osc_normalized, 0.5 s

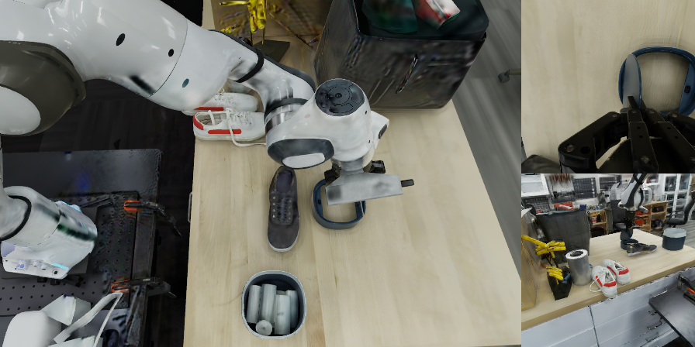R 722 57 128, 32 -2 -95, -95 1 -32, 4. Camera 481 -261 845, 2 46 -89, 100 -6 -1

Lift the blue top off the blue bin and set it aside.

[0.001, 0.003, -0.003, 0.000, 0.000, 0.000, 1.00]
